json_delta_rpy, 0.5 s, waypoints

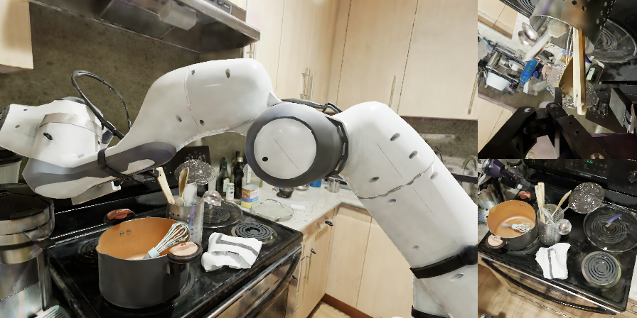R 711 36 319, 5 -90 -44, 87 25 -42, 53. Camera 95 453 515, 57 -80 -18, -80 -59 7

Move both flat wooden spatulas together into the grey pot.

{"arm": {"position": {"x": 1.7, "y": -64.4, "z": -29.8}, "rotation": {"roll": 0.4, "pitch": 0.0, "yaw": 2.1}, "grip": 0.62}}
